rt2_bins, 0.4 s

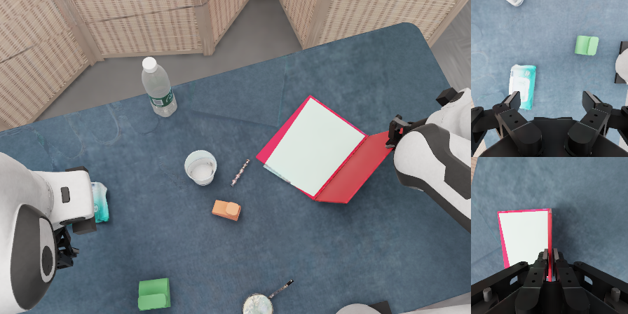R 369 -404 183, 25 16 -96, -79 -54 -30, 5. L 333 247 318, 2 3 -100, -100 1 -2, 85. Camera 154 0 1050, 30 -7 -95, -24 -97 0

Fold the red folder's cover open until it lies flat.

0 138 107 123 139 111 141 255 128 128 128 128 128 128 0
